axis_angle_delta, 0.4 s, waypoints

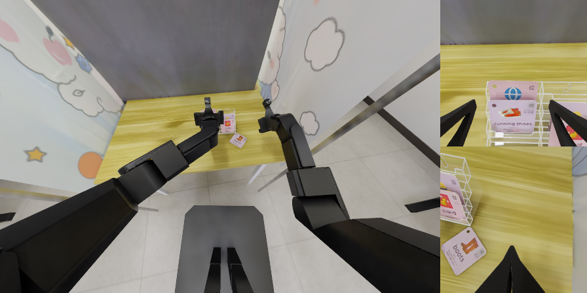R 643 -180 99, 61 20 -77, 33 -94 1, 0. L 695 90 113, 89 11 -45, 12 -99 -1, 96. Base. Camera 217 23 596, 50 1 -86, 1 -100 -1

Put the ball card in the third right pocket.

right position: 0.0 0.0 0.0
left position: 1.0 0.6 0.0; rotation: -0.25 -0.53 -0.81 0.6; gripper: 9.8
base: 0.0 0.0 0.0
